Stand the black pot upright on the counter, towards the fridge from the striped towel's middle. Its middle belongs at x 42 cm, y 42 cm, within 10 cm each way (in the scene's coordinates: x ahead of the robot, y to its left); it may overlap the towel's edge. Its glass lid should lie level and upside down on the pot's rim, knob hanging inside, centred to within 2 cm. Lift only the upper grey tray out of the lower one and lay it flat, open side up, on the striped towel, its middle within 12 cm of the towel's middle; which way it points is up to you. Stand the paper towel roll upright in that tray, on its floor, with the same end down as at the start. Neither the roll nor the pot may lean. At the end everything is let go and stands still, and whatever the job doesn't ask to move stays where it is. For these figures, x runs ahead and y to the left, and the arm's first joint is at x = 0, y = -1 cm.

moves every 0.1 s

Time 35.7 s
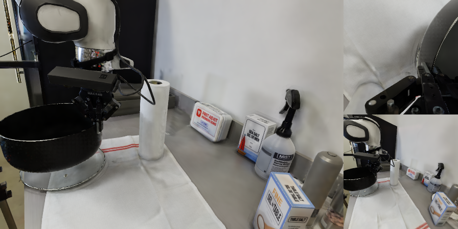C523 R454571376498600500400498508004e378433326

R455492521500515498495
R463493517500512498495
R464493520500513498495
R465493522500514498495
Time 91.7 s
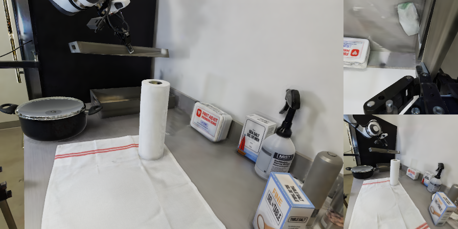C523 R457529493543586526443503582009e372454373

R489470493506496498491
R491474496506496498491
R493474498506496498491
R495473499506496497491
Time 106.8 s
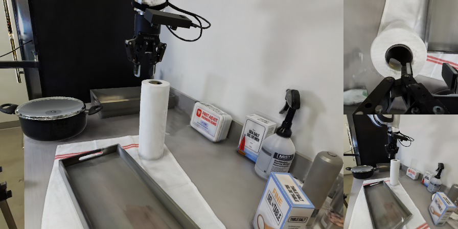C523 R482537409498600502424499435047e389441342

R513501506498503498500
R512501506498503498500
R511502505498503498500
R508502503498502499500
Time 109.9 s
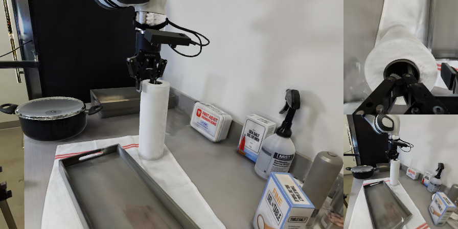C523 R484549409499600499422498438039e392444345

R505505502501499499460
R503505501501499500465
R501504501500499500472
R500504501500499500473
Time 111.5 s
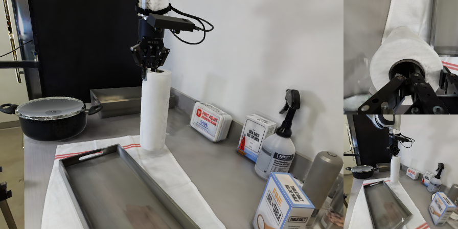C523 R486538411500600500422501437026e391443344

R496460495
R496473494
R496479494
R496480495
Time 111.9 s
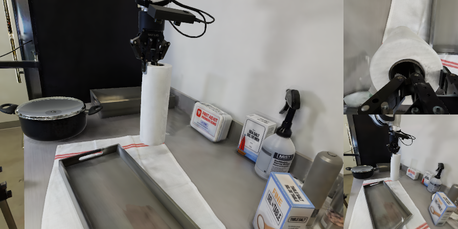C523 R486534411500600501422501437026e390442343

R496480495
R497481495
R498485496
R498491497
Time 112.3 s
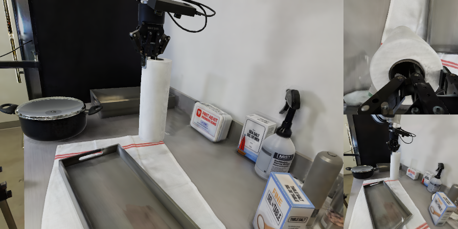C523 R485529410500600500422500437026e390441342

R498498499
R499502501
R499504502
R499504501
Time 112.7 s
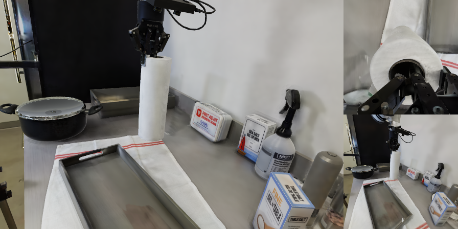C523 R485528409500600499422500437026e389441342

R500504501
R501504500
R501503500
R502502500
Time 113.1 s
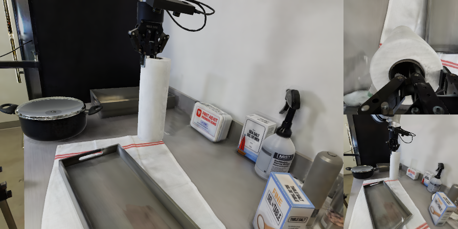C523 R485529409500600499422499437026e389441342

R502501501
R502500501
R501500502
R501500502
R495500490
R488500478
R480500466
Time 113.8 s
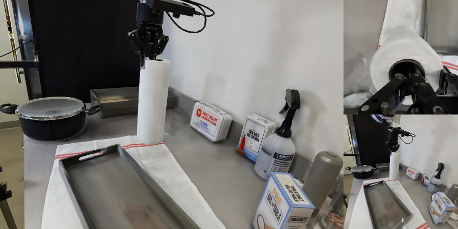C523 R484530407500600498422498438026e388440341

R473498457
R468495453
R473494464503498500490
R472495464503498500490
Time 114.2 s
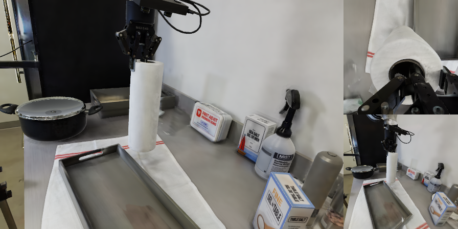C523 R478530396499600497421498439026e382436333

R472496463503497499490
R470498458502497499490
R476497466502497499490
R475496464503497499490
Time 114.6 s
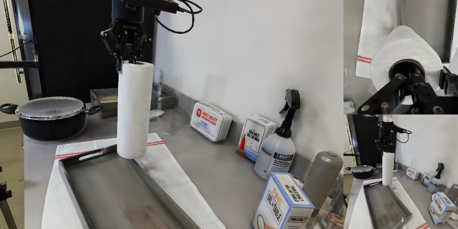C523 R472530386499600497420497440026e376432325

R475496462503496499490
R472497457503496499490
R478496466503496499490
R477500466503497498490
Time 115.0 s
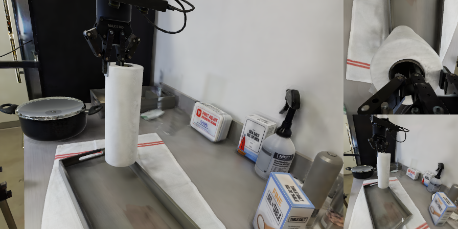C523 R466531376498600497420497440026e370431318

R476504465503497498490
R476508463503497498490
R481517470503496498490
R487523480503496498490
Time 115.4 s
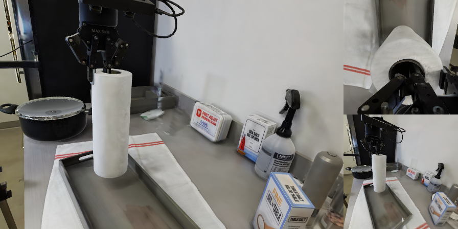C523 R461535367498600498420497440026e364430312

R492525489502496498490
R495521493502497499490
R498517495501497499490
R502514496501497499490
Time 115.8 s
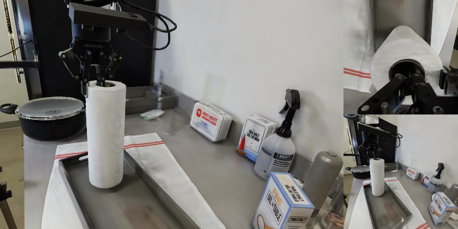C523 R458542366498600498421498439026e364430311

R504513497501497498490
R505509497501497498490
R505508497501497499490
R505507497501497499490
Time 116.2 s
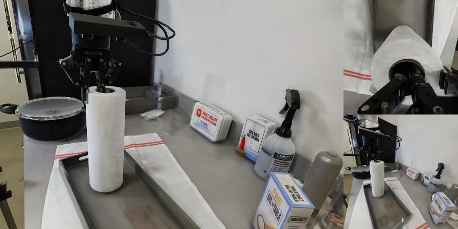C523 R458545366499600498421498439026e365430312

R505508497501498499490
R505509497501498499490
R504508497501498499490
R504505497502498499490
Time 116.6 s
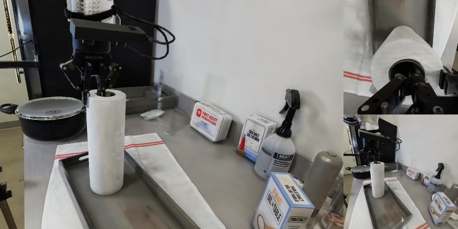C523 R458547366499600498421498439026e366430313

R504503497502498499490
R504503497502497499490
R504503497501497499490
R503503497
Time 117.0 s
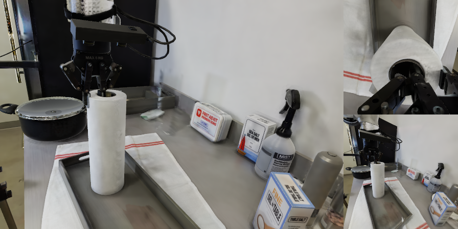C523 R458547365500600499422499438026e366430313

R502503498
R501503499
R500502500
R499502501
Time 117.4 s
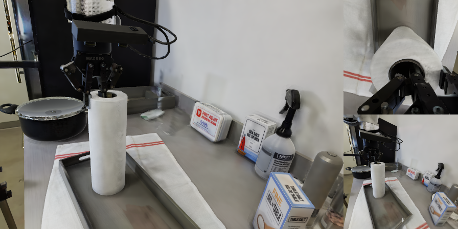C523 R459548365500600499422500437026e366430313

R499502501
R499502501
R499502501
R499502501
R499502501
R499502501
R498502501
R498502502501501501523
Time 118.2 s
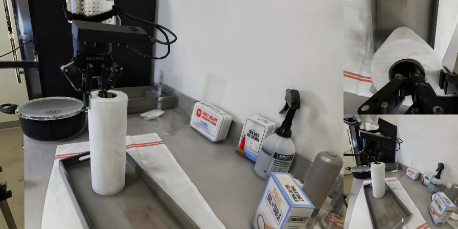C523 R459548364500600499423500437026e366430313

R498502502501501501523
R498502502501501501523
R498500502500500501516
R500497502500500501507
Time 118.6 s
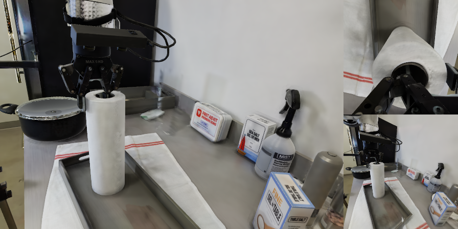C523 R459549364500600499422500437049e366430313

R501496502
R501495501
R501495501
R501496500
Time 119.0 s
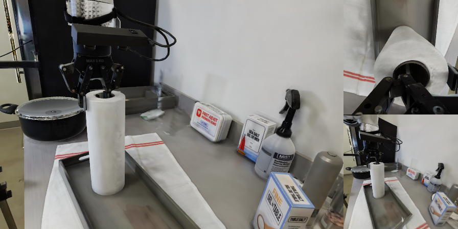C523 R459549365500600500422500437049e366430313

R500497499
R498498499
R498499498
R498491499
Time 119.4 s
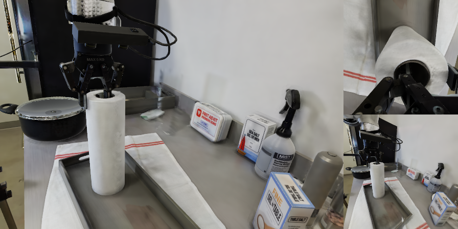C523 R459548365500600500422500437049e366430313

R499482499
R499474500
R499469500
R498460499
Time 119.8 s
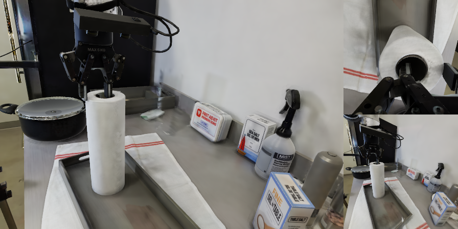C523 R460542365499600499422498437049e364430312

R497453498
R497452498
R498454498
R498469497
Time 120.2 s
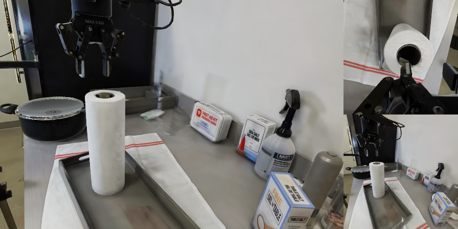C523 R459528366499600500423499437049e360430308

R499484497
R499495497
R499501498
R499501498
